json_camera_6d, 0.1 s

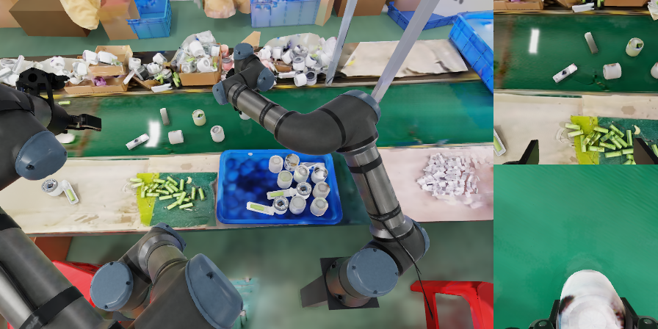R -6 -256 1219, 2 52 86, 84 -47 26, 56. L -444 -97 708, -1 4 100, 100 -6 2, 87. Camera 975, -2 -51 -86
{"right": {"position": [-0.006, -0.256, 1.219], "rotation": [-0.539, -0.715, 0.446, 0.842, -0.471, 0.263], "gripper": 0.056}, "left": {"position": [-0.444, -0.097, 0.708], "rotation": [-0.063, -0.997, 0.036, 0.998, -0.063, 0.017], "gripper": 0.087}}

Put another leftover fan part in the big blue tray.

{"right": {"position": [-0.006, -0.269, 1.200], "rotation": [-0.539, -0.715, 0.445, 0.842, -0.471, 0.263], "gripper": 0.039}, "left": {"position": [-0.444, -0.097, 0.708], "rotation": [-0.063, -0.997, 0.036, 0.998, -0.063, 0.017], "gripper": 0.088}}
